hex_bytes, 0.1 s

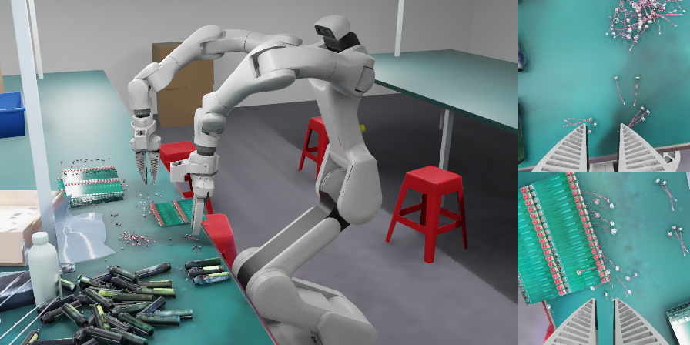R -386 736 1938, 3 100 3, -100 4 -5, 20. L -193 766 1613, -15 99 -3, -20 0 98, 37. Base. Camera 830, 0 34 94, 100 0 0

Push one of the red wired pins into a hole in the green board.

7F681D8027FC7F5825D528048488047F681180BADF800800800
